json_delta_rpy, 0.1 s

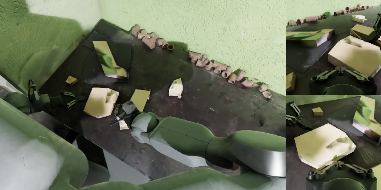R 320 26 15, 21 66 -72, 96 -29 1, 0. L 283 164 17, 71 -48 -51, -57 -82 -2, 0. Camera 105 -247 872, 35 21 -91, 51 -86 0

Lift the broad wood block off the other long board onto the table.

{"right": {"position": {"x": 0.4, "y": -5.0, "z": -0.7}}, "left": {"position": {"x": -1.4, "y": 4.5, "z": -0.5}}}
